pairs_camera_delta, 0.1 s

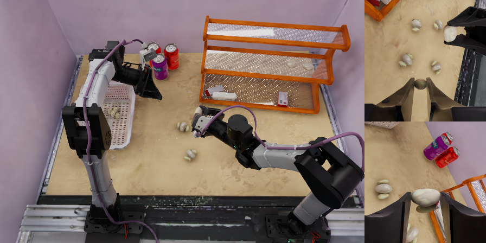R 58 -29 938, -74 -49 45, 41 -87 -28, 42. L -83 -97 944, 90 20 39, 28 41 -87, 18. Camera 963, -4 -51 -86

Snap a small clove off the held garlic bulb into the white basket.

R: position x=+5 y=+3 z=+5 rotation rx=-16.7 ry=-8.7 rz=+10.9 grip=-42 | L: position x=-84 y=+15 z=+23 rotation rx=-8.3 ry=-22.6 rz=-0.8 grip=-18
